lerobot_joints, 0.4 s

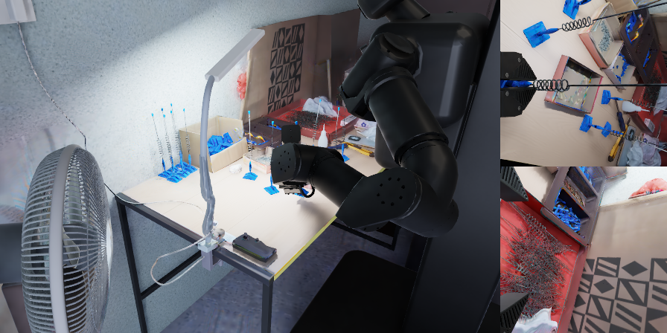R joints 26 -21 -51 -133 -9 52 63, 374 -457 150, 76 31 -58, 37 -93 -1, 108. L joints 57 44 18 -151 17 33 -38, 206 124 71, 31 -70 -64, -87 -48 11, 8. Camera -230 981 626, 51 -72 -47, -81 -59 1
{"right_j1.pos": 26.5, "right_j2.pos": -21.1, "right_j3.pos": -50.5, "right_j4.pos": -132.7, "right_j5.pos": -9.3, "right_j6.pos": 51.8, "right_j7.pos": 62.7, "right_grip.pos": 100, "left_j1.pos": 57.1, "left_j2.pos": 43.6, "left_j3.pos": 17.5, "left_j4.pos": -150.9, "left_j5.pos": 17.3, "left_j6.pos": 33.3, "left_j7.pos": -38.2, "left_grip.pos": 7}

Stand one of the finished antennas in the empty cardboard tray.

{"right_j1.pos": 26.5, "right_j2.pos": -21.1, "right_j3.pos": -50.5, "right_j4.pos": -132.7, "right_j5.pos": -9.3, "right_j6.pos": 51.8, "right_j7.pos": 62.7, "right_grip.pos": 100, "left_j1.pos": 42.6, "left_j2.pos": 46.2, "left_j3.pos": 6.4, "left_j4.pos": -157.2, "left_j5.pos": 20.7, "left_j6.pos": 48.0, "left_j7.pos": -31.3, "left_grip.pos": 0}
